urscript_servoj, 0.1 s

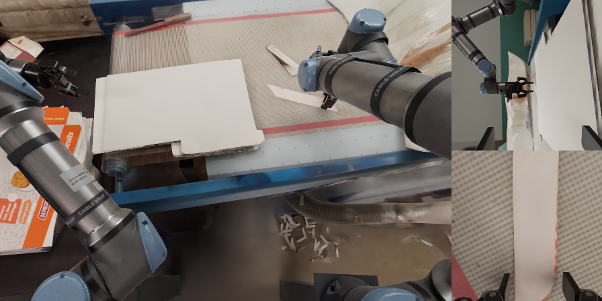R joints -79 -119 -100 -50 90 -63, 625 -313 21, 0 -1 -100, 96 -27 1, 56. L joints -45 -152 -46 -155 53 266, 595 486 113, -13 -99 -9, 1 9 -100, 88. Camera 73 -6 760, 42 4 -90, 4 -100 -2
servoj([-1.3702, -2.0812, -1.7522, -0.8795, 1.5667, -1.0955]) # right
rq_move(91) # right
servoj([-0.7819, -2.6611, -0.8087, -2.6978, 0.9181, 4.6404]) # left
rq_move(0) # left

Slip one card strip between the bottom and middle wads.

servoj([-0.7859, -2.7796, -0.5954, -2.8068, 0.9552, 4.6514]) # left
